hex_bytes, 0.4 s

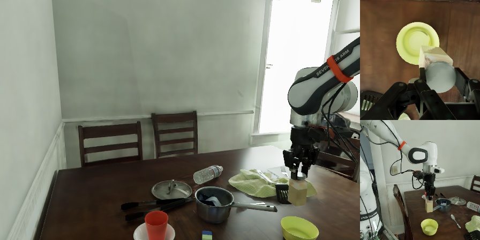R 406 336 728, 2 100 -4, -92 0 -38, 44. Camera 578, 1 22 98, 100 -3 0

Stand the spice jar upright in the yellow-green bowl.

84672C9DA8037F182BF42
